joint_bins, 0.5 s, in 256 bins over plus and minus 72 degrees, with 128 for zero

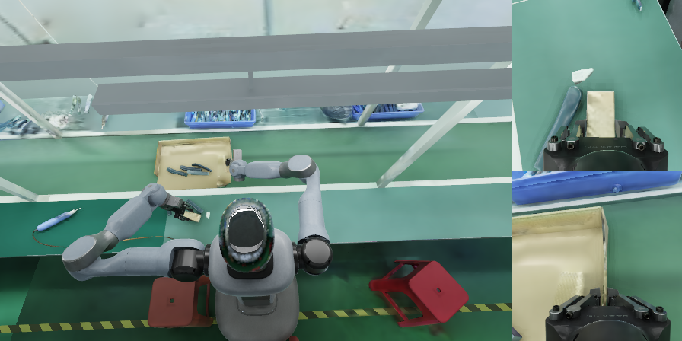R joints -157 -86 93 72 139 7 42, 638 129 13, 62 24 -75, 10 -97 -22, 10. L joints 74 1 -19 -111 -10 -2 62, 286 337 21, -6 -31 -95, -96 28 -3, 40. Camera -116 -27 1304, 46 0 -89, -3 -100 -2

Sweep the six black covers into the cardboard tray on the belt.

128 128 128 128 128 128 128 0 63 81 157 154 157 135 168 0
